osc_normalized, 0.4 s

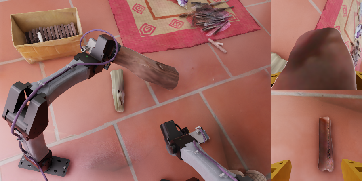R 221 -317 68, 43 -65 -63, -81 -58 4, 59. L 506 140 198, 78 -5 -63, 58 -34 74, 74. Camera 1 1 865, 45 -2 -89, 18 -98 11

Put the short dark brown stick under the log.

[-0.016, -0.059, -0.004, 0.001, -0.016, -0.043, -0.28, 0.000, 0.000, 0.000, 0.000, 0.000, 0.000, 0.15]
